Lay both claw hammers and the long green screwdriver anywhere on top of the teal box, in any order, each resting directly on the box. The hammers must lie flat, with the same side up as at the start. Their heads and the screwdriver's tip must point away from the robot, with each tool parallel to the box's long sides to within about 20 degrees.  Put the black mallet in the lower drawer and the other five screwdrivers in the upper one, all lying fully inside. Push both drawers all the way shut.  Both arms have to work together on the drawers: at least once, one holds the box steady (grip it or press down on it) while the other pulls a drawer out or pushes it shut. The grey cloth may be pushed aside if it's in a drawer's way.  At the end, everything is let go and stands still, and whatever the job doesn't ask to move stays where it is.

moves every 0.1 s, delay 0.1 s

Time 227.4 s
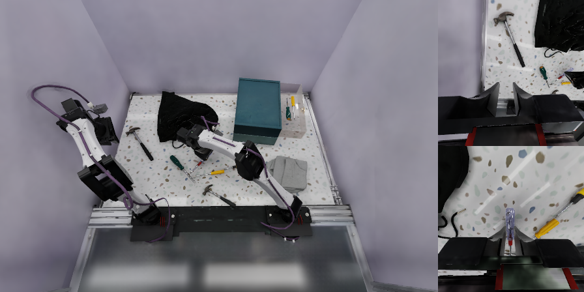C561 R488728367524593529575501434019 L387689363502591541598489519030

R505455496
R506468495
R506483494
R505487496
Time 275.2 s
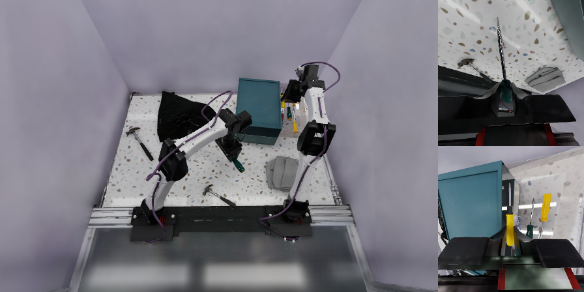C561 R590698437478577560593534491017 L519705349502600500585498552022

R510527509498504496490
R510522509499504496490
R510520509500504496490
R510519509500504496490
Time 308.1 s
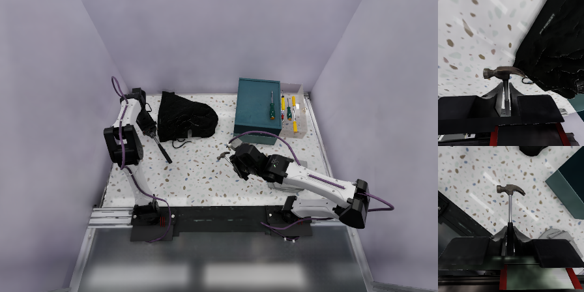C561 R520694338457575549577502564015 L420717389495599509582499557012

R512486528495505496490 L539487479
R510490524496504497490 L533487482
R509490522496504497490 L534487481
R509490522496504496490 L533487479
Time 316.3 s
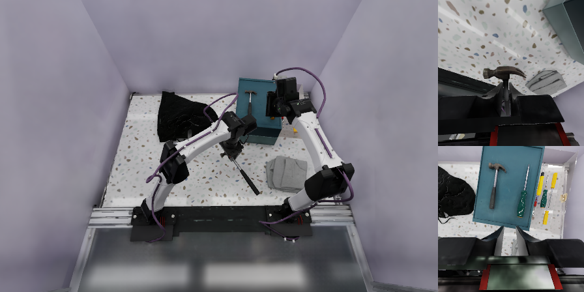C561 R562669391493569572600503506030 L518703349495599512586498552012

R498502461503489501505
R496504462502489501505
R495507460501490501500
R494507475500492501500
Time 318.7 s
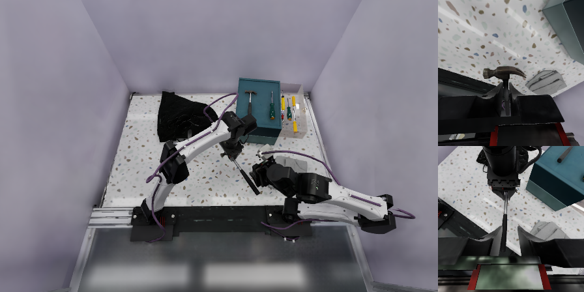C561 R535683328451552570583501556039 L518703349495599512586498552012

R476524515504507502500
R477525515504505501500
R477526519502504500500
R480519523502504501500
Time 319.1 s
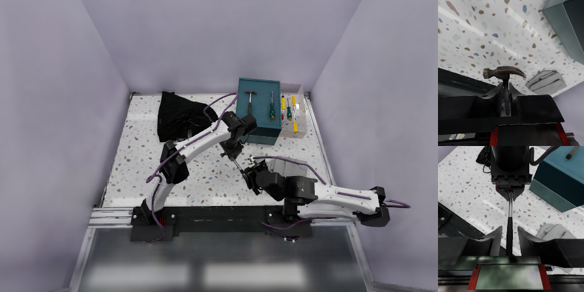C561 R529690330453550573584501554039 L518703349495599512586498552012

R483518525502503501500
R485514517
R485513512
R486512511
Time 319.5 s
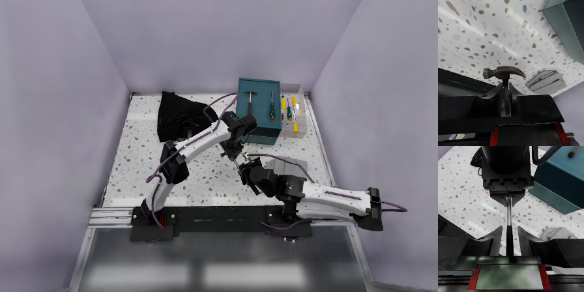C561 R527693336455548575586502550039 L518703349495599512586498552012

R488516511
R491518510
R491516509
R492515508
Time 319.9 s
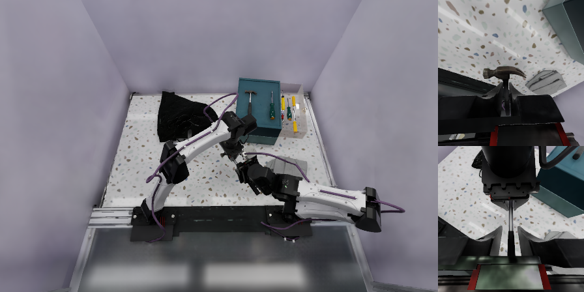C561 R525695338454547575586502551039 L518703349495599512586498552012

R492515509
R493516508
R494515507499499497500
R496513504499499497500
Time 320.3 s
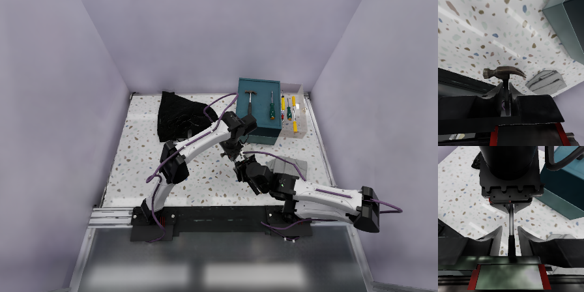C561 R523696340454547575586502551039 L518703349495599512586498552012

R497511503
R498511502499500497500
R499511502499500497500
R499511502499500497500
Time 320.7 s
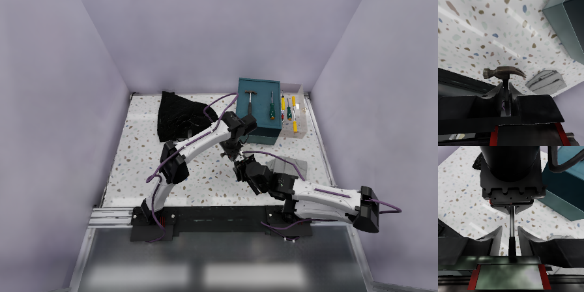C561 R522697341453546575586503552039 L518703349495599512586498552012

R500511502499500497500
R500507501
R499502501
hold
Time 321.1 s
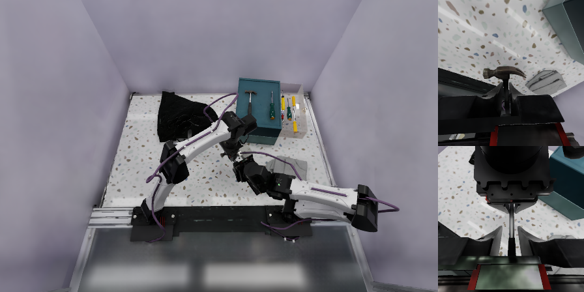C561 R522700341455548575586501552039 L518703349495599512586498552012

hold
hold
hold
R500499500500500500461
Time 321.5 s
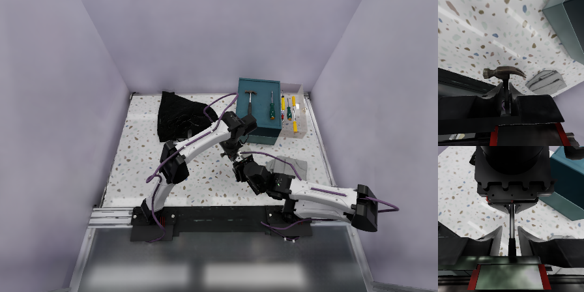C561 R522700341454548575586501552039 L518703349495599512586498552012

R500499500500500500461
R500499500500500500474
R499499499499500500489
R499499499499500500489
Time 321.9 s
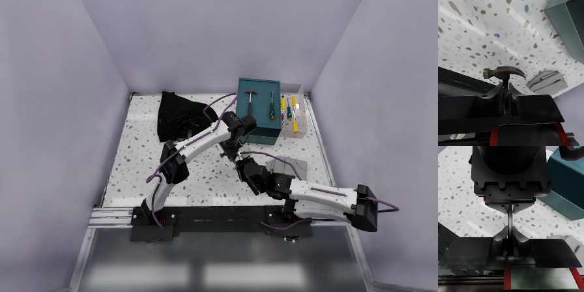C561 R522700341455548575586500551012 L518703349494599511586499552012

R499499499499500500489
L501500501500500500532
L501500501500500500532
L501500501500500500528
R498493501 L499503499
R497490503502501504490 L499504499
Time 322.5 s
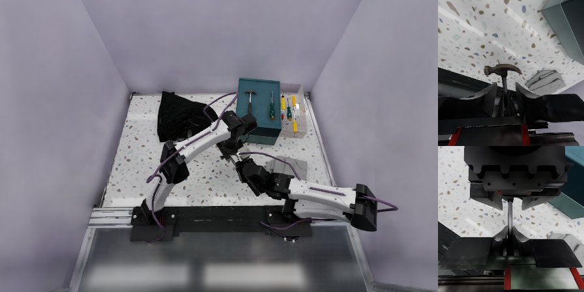C561 R523702341456552573585498552012 L518702349495599512586498552043

R497489503503501504490 L498504499
R497489503503501504490 L499504499
R497490503502501504490 L495488503501501498500
R497490503502501504490 L492473508504502494500
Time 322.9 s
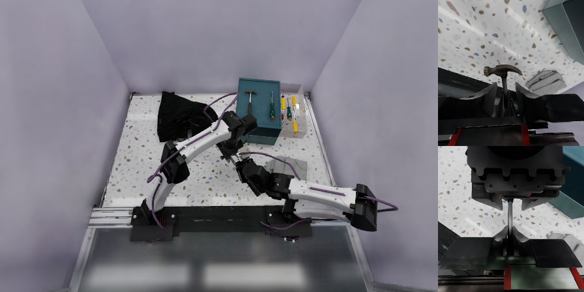C561 R523702341456552573585498552012 L518703349495599512586498552043

R497491503502501504490 L490461511506502491500
R513494500501503503490 L484458513507507491500
R529498498500504501490 L478457515508511490500
R544501495499505499490 L473462516508514491500
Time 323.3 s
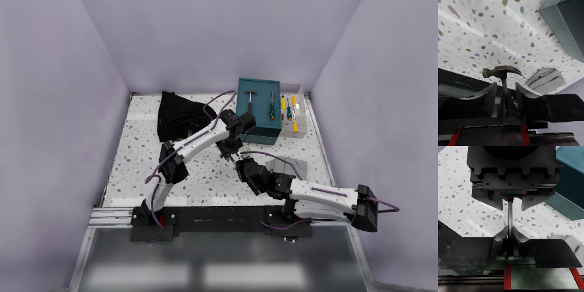C561 R523697341453546575586503552012 L516697351499599514588494547043

R551507504496508495490 L472472515508517493495
R552519511492509489490 L468484515508518497495
R548521518490510486490 L466491518508518499500
R529507516490508487490 L470492516508519499500
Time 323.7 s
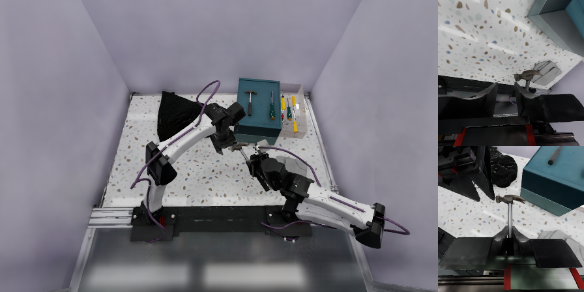C561 R536692345461543581591507541012 L510692353507598517592487536038

R510487512491505491490 L475488515509519496500
R497473513493504493490 L478484514509520495500
R497483508494503495490 L483484511508515495500
R504493514493506494490 L483485512509515495495
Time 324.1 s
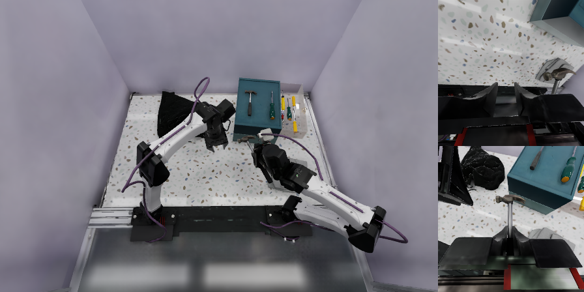C561 R539682353470547583595504532012 L501691357510597520597486518038

R511498521493509493490 L482487511509516496495
R512495532492512493490 L478488512509517496500
R508497524494509495490 L483487512508513495500
R509500525495508496490 L483486512509514495500
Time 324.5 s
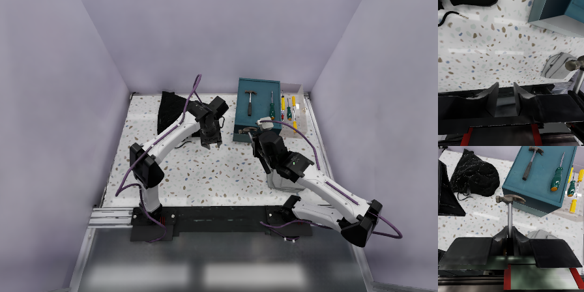C561 R540676362480550584598503522012 L496690359514597522599485505034

R512505528495508496490 L483487512509515495500
R515505537495510496490 L480487512510517496500
R510506530495507496490 L483487511509514496500
R508506530497505497490 L483487511510514496495
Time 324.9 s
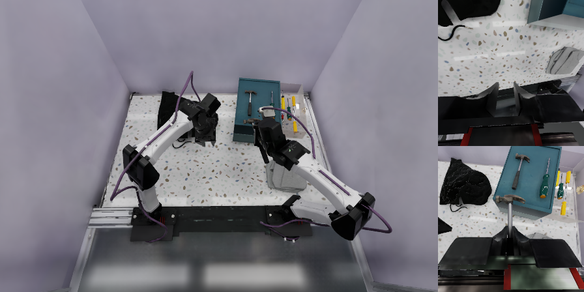C561 R544675370489552585599502512012 L491689361517596523599484494034

R507505533498505498490 L483487511510515496495
R511504542499506498490 L479488512510516496500
R508504534499504498490 L483488512510513496500
R507504534500503499490 L483487512510514496500
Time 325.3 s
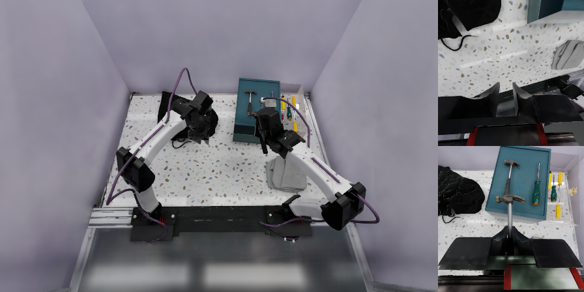C561 R548675381498553585600501502012 L486688363521595525597484481029

R506504535500503499490 L484487511511515496500
R509503544501505499490 L481487512512517496500
R507505536500504498490 L484488511511514496500
R508506535500503498490 L490488508509510496500
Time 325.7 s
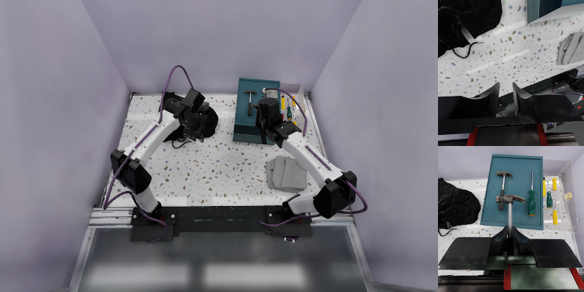C561 R551675392504552585600502495012 L480687365524593527594484469029

R509505536500503498490 L498490506507507496500
R512503544501505498490 L500492504506504496500
R509505536501504498490 L500493504505503496500
R508507535500503498490 L500493504505502496500
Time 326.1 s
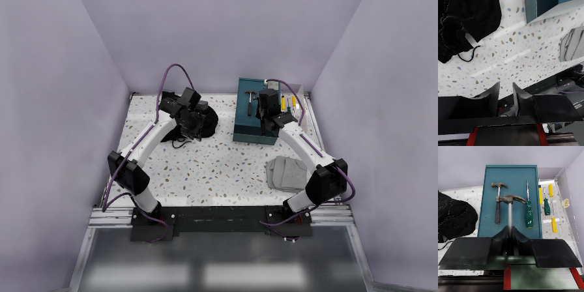C561 R554674404509550586599502488012 L479686366527592528592485463029

R509507536500503498490 L499492504504501497500
R512505545501504498490 L499493504504500498500
R512506536501503498490 L500497502
R510508535
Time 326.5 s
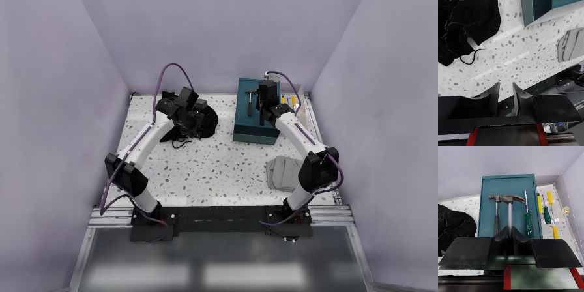C561 R556675417514548586598503482012 L479684367530590532591484461029

R509508536
R508506545499500498490
R507509535498499498490
R505521531497498498490
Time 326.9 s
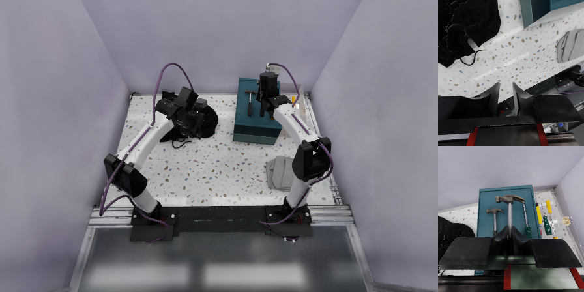C561 R559673427517546587598504479012 L479684367530590532591484461029

R503528526495496497490
R502530529496496498490
R502525524497496498490
R501525514498497498490
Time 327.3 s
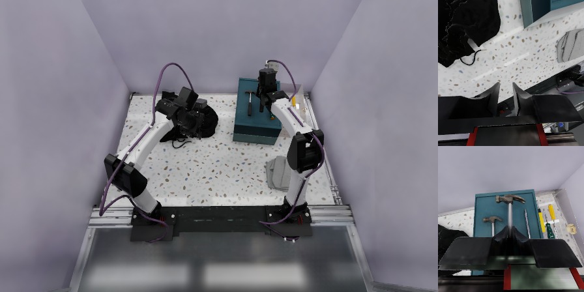C561 R560679436518548586598502479012 L479684367530590532591484461029

R500521507499497499490
R499520505500496499490
R499525503498496499490
R500531500496497498490
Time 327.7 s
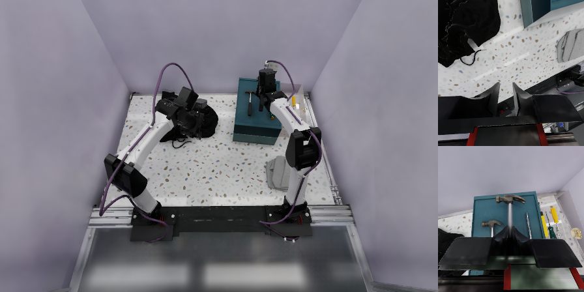C561 R560681439517546587598503479012 L479684367530590532591484461029

R500532499495497498490
R501532499495497498490
R501533499495497498490
R501534499495497498490
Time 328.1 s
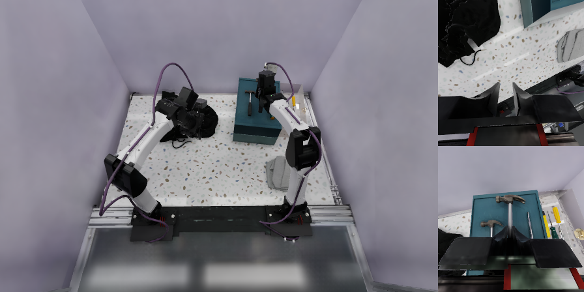C561 R560683439517545588598503479012 L479684367530590532591484461029

R501531499495497498490
R501528498495497498490
R501525498495497498490
R501524498495497498490
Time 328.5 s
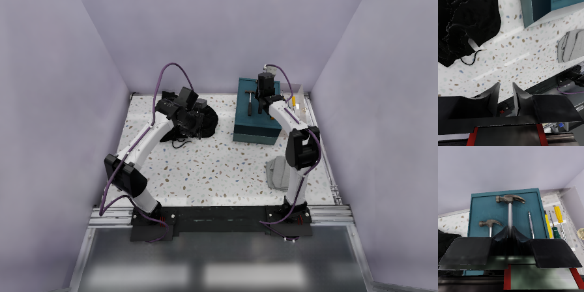C561 R560685439517545588598503479012 L479684367530590532591484461029

R501524497495497498490
R501524497494497498490
R501522497494498498490
R501516498496498498490
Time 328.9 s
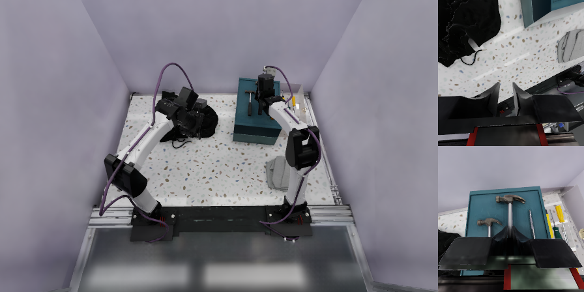C561 R560688439516546587598502481012 L479684367530590532591484461029

R501508498
R501508497
R500507497
R500507497
